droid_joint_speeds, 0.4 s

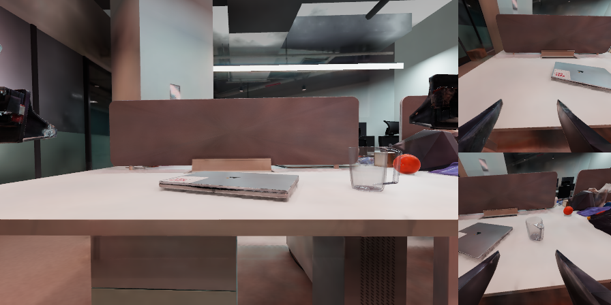R joints 0 3 3 -6 3 4, 246 -311 141, 99 -5 -11, -6 -100 -6, 88. L joints 3 5 3 -6 5 1, 245 295 130, 98 -5 -17, -5 -100 0, 88. Camera -41 -7 105, 100 2 -2, 2 -100 -1

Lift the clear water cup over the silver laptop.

[-0.82, 1.10, 0.00, 0.91, -1.03, -0.20, 0.14, 0.00, 0.00, 0.00, 0.00, 0.00, 0.00, 0.00]
